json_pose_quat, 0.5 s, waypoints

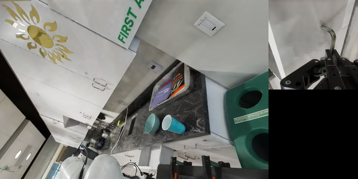R 155 611 78, 64 31 -70, -74 0 -67, 8. Camera 67 -538 737, 57 80 -21, 24 -40 -88
{"arm": {"position": [0.155, 0.611, 0.078], "rotation": [0.355, -0.692, 0.610, -0.151], "gripper": 0.008}}

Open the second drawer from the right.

{"arm": {"position": [0.022, 0.615, 0.076], "rotation": [0.362, -0.693, 0.608, -0.136], "gripper": 0.000}}
